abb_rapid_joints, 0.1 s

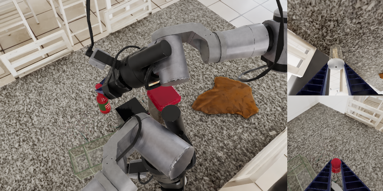R joints -71 -21 64 -75 -37 45 -54, 527 128 210, 57 51 -64, 67 -74 0, 21. L joints -40 47 -59 -124 61 83 -38, 182 69 120, -15 -19 -97, 78 -62 0, 37. Camera 121 230 770, 46 -30 -84, -55 -83 0
T_ROB_R: MoveAbsJ [-71.4,-20.5,64.1,-74.9,-37.0,44.7,-53.6], vmax, fine, tool0;
T_ROB_R: g_MoveTo 21.2;
T_ROB_L: MoveAbsJ [-40.5,46.5,-58.6,-123.8,61.4,83.3,-38.3], vmax, fine, tool0;
T_ROB_L: g_MoveTo 36.8;

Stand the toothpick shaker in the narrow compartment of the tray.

T_ROB_R: MoveAbsJ [-71.3,-21.1,64.7,-80.3,-35.9,46.8,-52.8], vmax, fine, tool0;
T_ROB_R: g_MoveTo 7.2;
T_ROB_L: MoveAbsJ [-37.6,49.9,-55.1,-126.2,62.3,83.7,-37.8], vmax, fine, tool0;
T_ROB_L: g_MoveTo 22.8;
